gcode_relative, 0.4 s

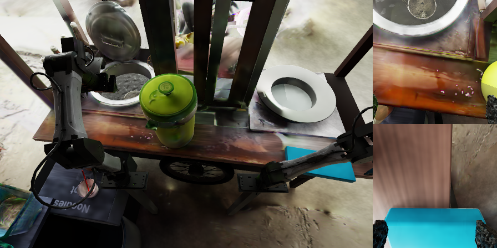R 66 -738 63, 2 11 -99, -99 17 0, 77. L 274 356 312, 49 0 -87, 0 -100 0, 94. Camera -251 -3 855, 55 4 -83, 3 -100 -3

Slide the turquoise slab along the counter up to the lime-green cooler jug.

T1 G91 G1 X0.0 Y-0.4 Z0.0 A0.0 B0.0 C0.0 S78.4
